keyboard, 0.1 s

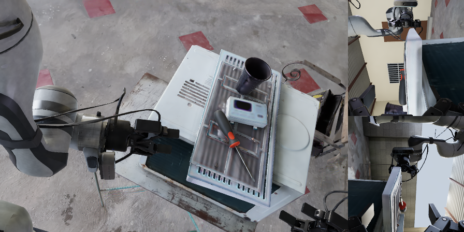R 364 652 168, -89 -8 46, 7 -100 -5, 88. L 93 641 318, 100 5 -5, -5 100 3, 88. Camera 1007, 12 85 52, 99 -14 0

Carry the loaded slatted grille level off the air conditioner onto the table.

R> a1 f1 w1 k1 L> d2 f1 k1 q1
